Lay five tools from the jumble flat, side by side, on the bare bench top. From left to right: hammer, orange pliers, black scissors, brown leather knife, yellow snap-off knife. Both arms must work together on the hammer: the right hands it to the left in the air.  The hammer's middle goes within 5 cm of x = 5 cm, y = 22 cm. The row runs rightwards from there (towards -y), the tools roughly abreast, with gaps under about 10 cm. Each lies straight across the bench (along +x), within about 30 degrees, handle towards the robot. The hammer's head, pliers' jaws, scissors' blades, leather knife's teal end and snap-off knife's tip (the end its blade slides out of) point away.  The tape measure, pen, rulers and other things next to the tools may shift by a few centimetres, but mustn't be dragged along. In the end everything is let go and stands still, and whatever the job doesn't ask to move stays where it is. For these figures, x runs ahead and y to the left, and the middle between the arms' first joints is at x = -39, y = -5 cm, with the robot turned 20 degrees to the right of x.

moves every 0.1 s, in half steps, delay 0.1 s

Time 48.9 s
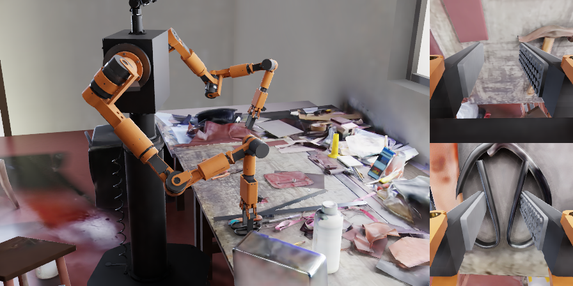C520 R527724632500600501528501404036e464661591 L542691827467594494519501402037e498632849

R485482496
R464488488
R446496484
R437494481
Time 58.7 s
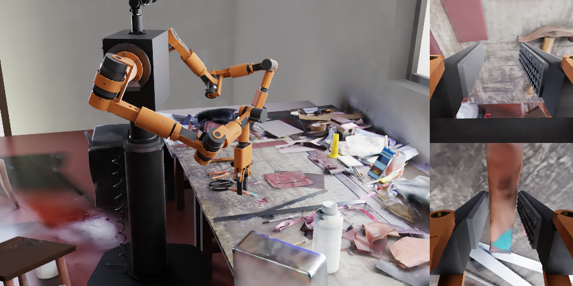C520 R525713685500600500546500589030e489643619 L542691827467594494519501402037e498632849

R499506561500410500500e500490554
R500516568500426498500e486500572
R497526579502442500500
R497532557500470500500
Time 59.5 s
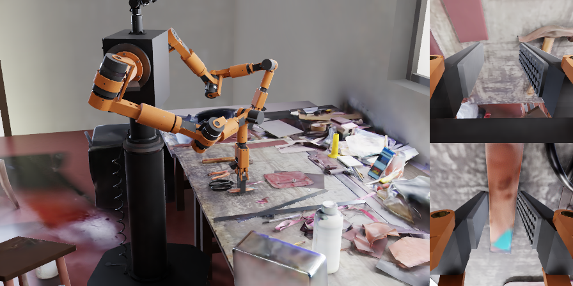C520 R526722704501600500477501597030e486642639 L542691827467594494519501402037e498632849

hold
hold
hold
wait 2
R500498500500500500516
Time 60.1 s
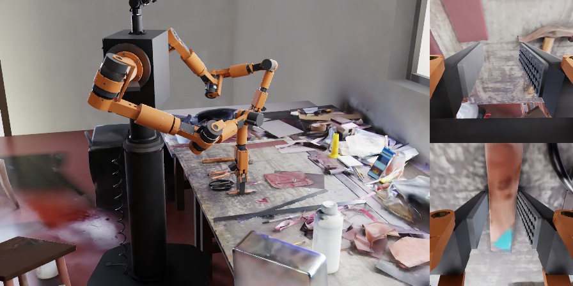C520 R525723705500600500477500597030e485643640 L542691827467594494519501402037e498632849

R500498500500500500516
R500474500500500500512
R500450500e496502504
R507432477502508500500e501504488
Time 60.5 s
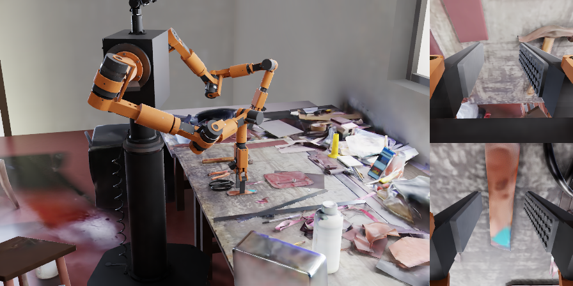C520 R526717705501600500477500597044e485643638 L542691827467594494519501402037e498632849

R511420454502514502500
R522448417500536502500
R529478390500560500500
R528496380498576502484
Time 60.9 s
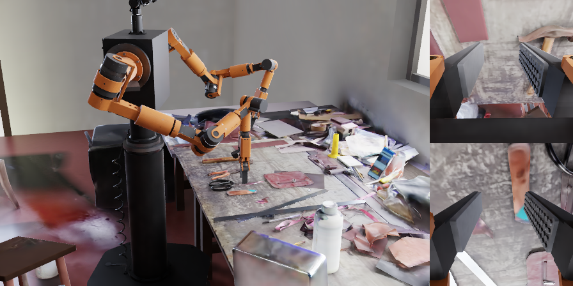C520 R528705693500600502498498600044e486643632 L542691827467594494519501402037e498632849

R529504384500588504484
R528506394500590504490
R525506400500592502500e473528463
R523504405502592502500e472528469
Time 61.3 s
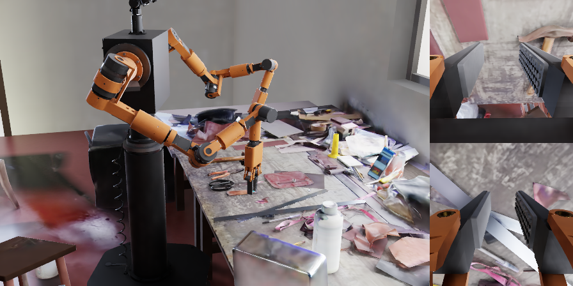C520 R535706669499600502562499579026e483649618 L542691827467594494519501402037e498632849

R521506407502592502500
R522504409502590502500
R522504411502590502500
R523506407502592502500
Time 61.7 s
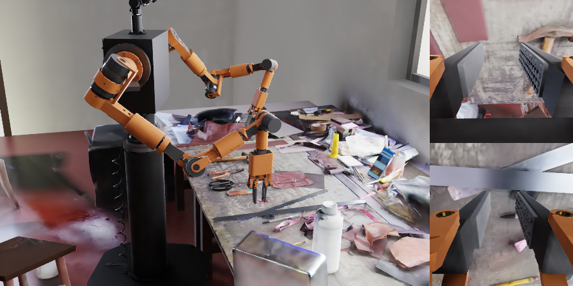C520 R539707650500600505598499518027e478654612 L542691827467594494519501402037e498632849

R523504405502592502500
R524504396502590500500
R526506392502590500500
R529506386502580500500
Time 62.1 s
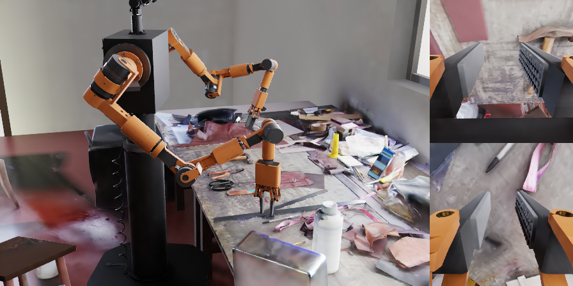C520 R544708628503600506586501449027e475656605 L542691827467594494519501402037e498632849

R530504382500570498500
R525506390500546498500
R523510403500522500500
R518514431500510500500
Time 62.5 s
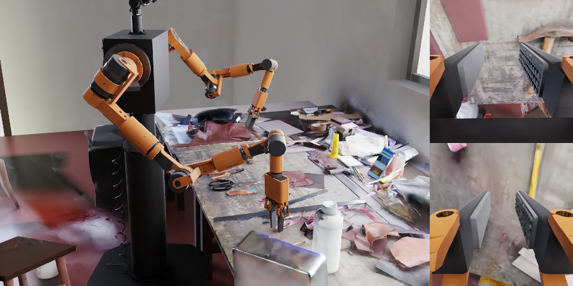C520 R550710605505600504556501417027e474655598 L542691827467594494519501402037e498632849

R511518458
R504512479
R501502494
hold
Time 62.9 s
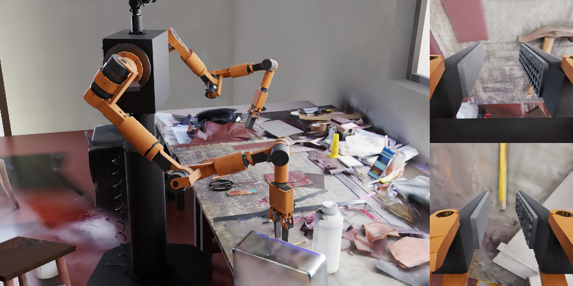C520 R552713595505600503553500415027e474654593 L542691827467594494519501402037e498632849

hold
R502518502500502500500
R505538505500504500500
R502538504
R500534502
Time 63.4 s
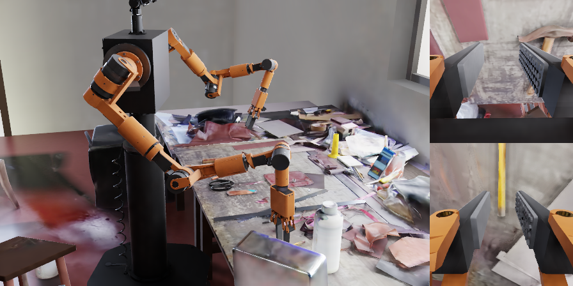C520 R553717596506600504552500414027e474654594 L542691827467594494519501402037e498632849

R502526502
R500520502
R500510500498500500481
R500502498498500500481
